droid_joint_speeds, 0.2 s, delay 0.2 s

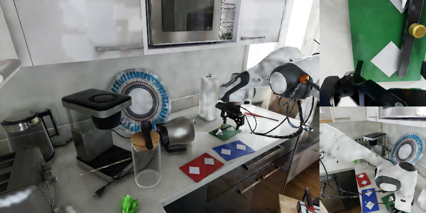R joints -35 31 -18 -97 12 130 56, 428 -535 16, 2 -5 -100, 91 -41 4, 88. Camera 281 533 576, 49 -78 -38, -85 -52 -3

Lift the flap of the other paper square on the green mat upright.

[0.01, 0.00, -0.01, 0.01, -0.02, -0.02, 0.00, 0.00]
